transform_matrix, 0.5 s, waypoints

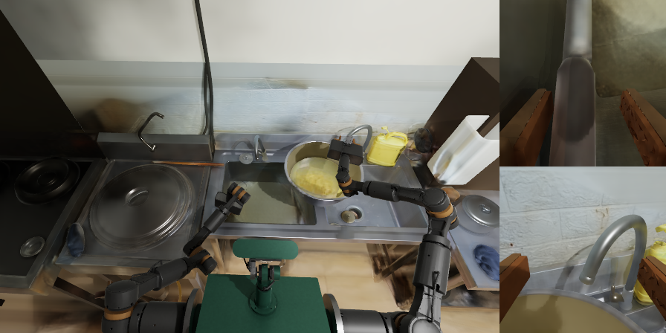R 760 -396 558, 94 -30 -18, -31 -95 -1, 55. L 562 178 193, 11 18 -98, -26 -94 -20, 36. Camera -107 23 1381, 64 3 -77, 4 -100 -1
right matrix: 0.165 -0.308 0.937 0.760 -0.060 -0.951 -0.303 -0.396 0.985 -0.006 -0.175 0.558; gripper: 0.055
left matrix: 0.958 -0.263 0.110 0.562 -0.280 -0.944 0.176 0.178 0.058 -0.199 -0.978 0.193; gripper: 0.036

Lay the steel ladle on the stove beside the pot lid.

right matrix: 0.167 -0.310 0.936 0.760 -0.059 -0.951 -0.305 -0.396 0.984 -0.004 -0.177 0.558; gripper: 0.053
left matrix: 0.960 -0.261 0.102 0.562 -0.276 -0.945 0.175 0.180 0.051 -0.196 -0.979 0.187
